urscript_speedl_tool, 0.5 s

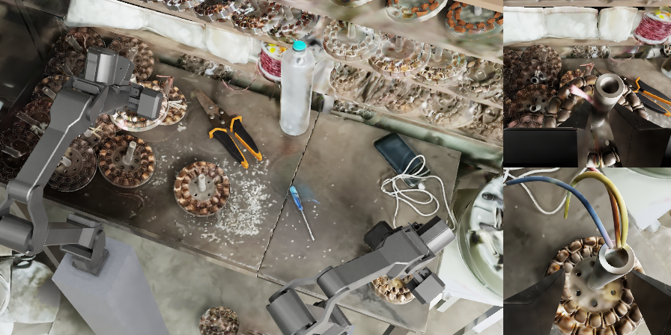R 335 1227 492, 23 92 31, 63 10 -77, 58. L -258 1045 831, 26 67 70, 93 1 -36, 13. Camera 1313, 0 86 52, 100 0 0

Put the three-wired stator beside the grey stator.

speedl(in_tool([0.018, 0.002, -0.048, 0.00, 0.00, 0.00]), a=5) # right
rq_move(82) # right
speedl(in_tool([0.000, 0.000, 0.000, 0.00, 0.00, 0.00]), a=5) # left
rq_move(255) # left
